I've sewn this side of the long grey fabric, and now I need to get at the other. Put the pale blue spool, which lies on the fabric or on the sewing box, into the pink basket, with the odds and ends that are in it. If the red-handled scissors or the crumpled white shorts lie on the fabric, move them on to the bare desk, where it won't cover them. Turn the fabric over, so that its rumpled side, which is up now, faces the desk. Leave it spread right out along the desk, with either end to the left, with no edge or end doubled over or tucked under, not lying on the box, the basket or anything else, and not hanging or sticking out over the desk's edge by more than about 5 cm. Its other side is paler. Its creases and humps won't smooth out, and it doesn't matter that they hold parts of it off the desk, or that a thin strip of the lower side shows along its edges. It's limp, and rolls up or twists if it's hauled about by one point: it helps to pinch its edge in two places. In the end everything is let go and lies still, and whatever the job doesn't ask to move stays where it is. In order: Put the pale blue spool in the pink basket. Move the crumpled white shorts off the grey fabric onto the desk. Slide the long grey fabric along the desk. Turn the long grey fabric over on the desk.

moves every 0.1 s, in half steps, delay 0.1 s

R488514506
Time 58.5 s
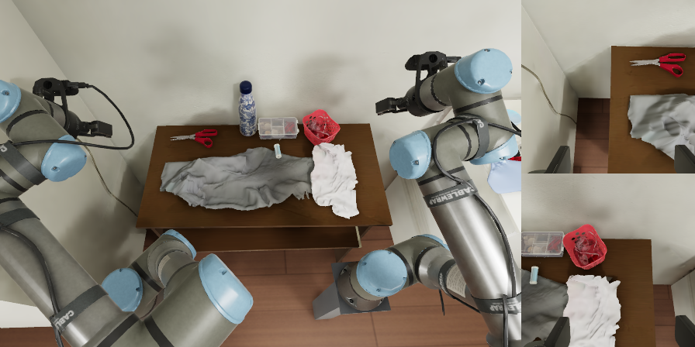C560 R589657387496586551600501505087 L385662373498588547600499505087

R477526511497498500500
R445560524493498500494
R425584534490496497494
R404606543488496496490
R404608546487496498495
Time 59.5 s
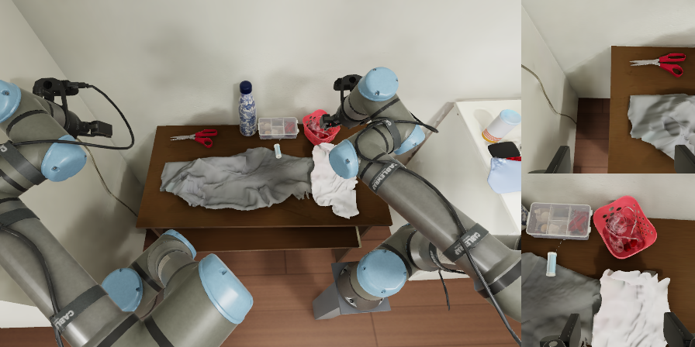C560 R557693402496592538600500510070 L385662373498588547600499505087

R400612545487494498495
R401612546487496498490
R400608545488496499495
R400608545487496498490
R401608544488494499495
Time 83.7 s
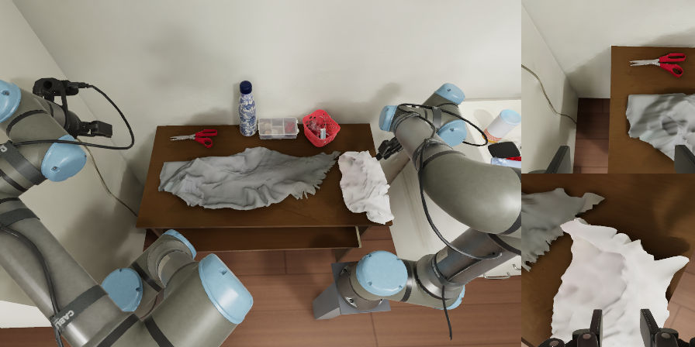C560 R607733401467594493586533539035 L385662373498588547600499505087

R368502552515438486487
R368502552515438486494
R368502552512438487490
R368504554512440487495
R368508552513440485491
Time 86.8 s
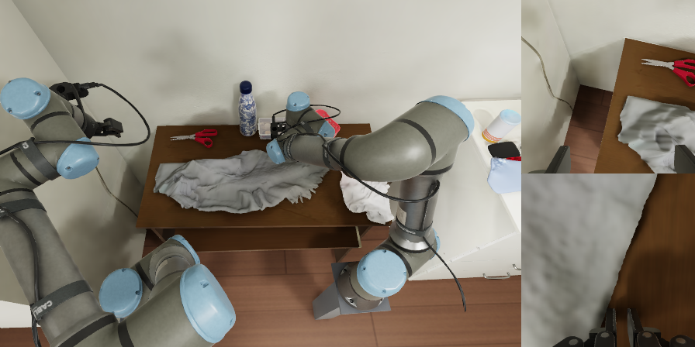C560 R529761419500600499499501600013 L386675379493591540595494529087

R465498457 L510618554482436484495
R465498457 L510618554483436483495
R475478469 L510618554483438483494
R487458483 L510620554485438484500
R506432499 L510618554483438485500
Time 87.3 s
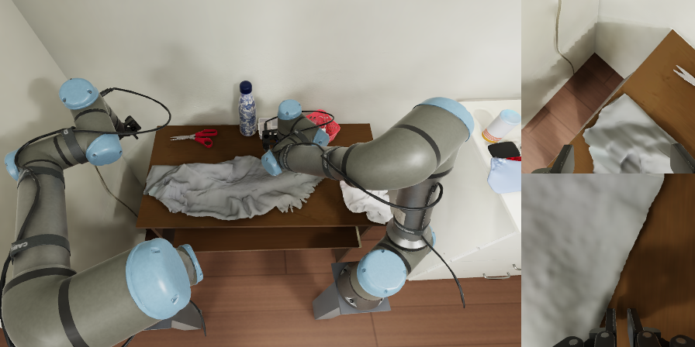C560 R522759410500600499499501600013 L388702391490597523568490572082

R512420507 L508616556483436485500
R546424502502502501513 L508614556485436484500
R572440493502502501513 L508616556485436484500
R611460480500502500533 L510604550486444485495
R628472475501502498522 L508594546485450487495
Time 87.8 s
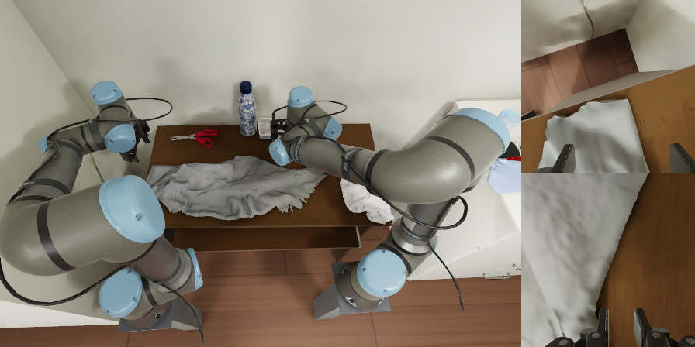C560 R531744410499600500500500600025 L389728403495600506524495597081

R623480474501504498533 L506566532490466490495
R604482477500504500521 L505546524495476494500
R568488485500502500517 L503518510500490497500
R548492488500500500508 L501506506
R521496495
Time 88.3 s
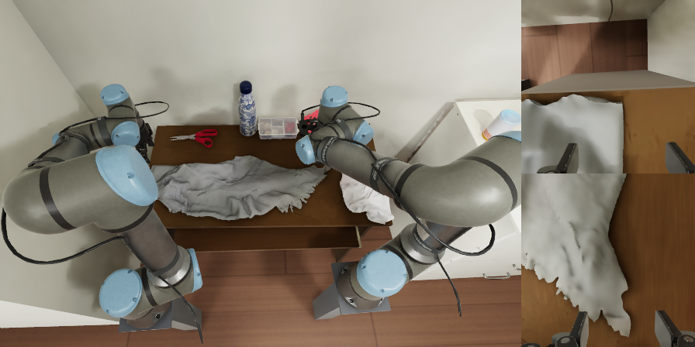C560 R554740405500600500502500600061 L390740409500600500502500600076

R510496500
hold
hold
R502514501 L502514501
R503530502 L504530501
R506558505 L507558500
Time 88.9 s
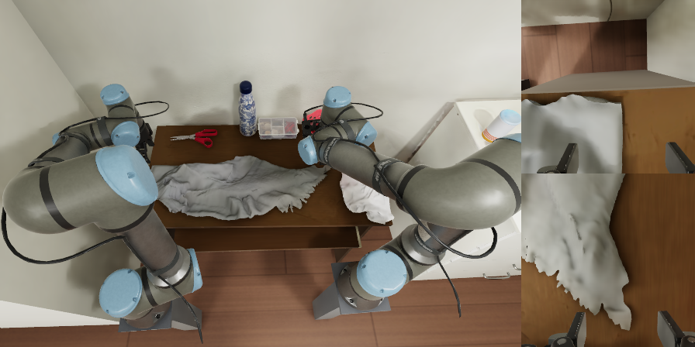C560 R555741405500600500502500600063 L390741409500600500502500600076

R510572507 L511574498
R510572507 L511574498498498499500
R509562504 L511564498
R504546501 L506546499
R503536500 L504538498
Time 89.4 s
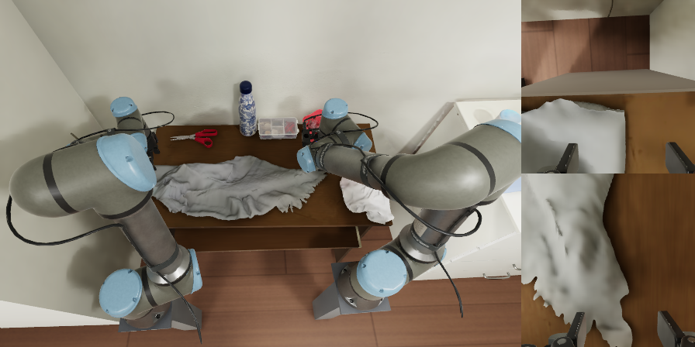C560 R557755406500600500502500600063 L392755409500600500501500600076

R502524501 L503526500
R503520500 L504522498
R501512498 L501514498
R501506498 L502508497
L501504498
